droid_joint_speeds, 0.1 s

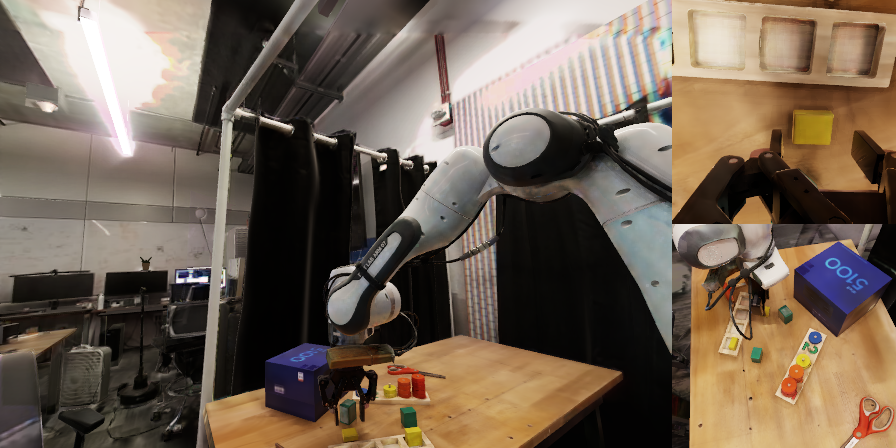R joints 10 17 11 -122 -5 139 36, 539 200 40, -1 0 -100, 23 97 0, 53. Camera -74 489 392, 90 -41 14, -40 -91 -4

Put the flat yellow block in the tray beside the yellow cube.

[0.03, 0.10, -0.03, -0.02, -0.03, 0.12, 0.11, 0.36]
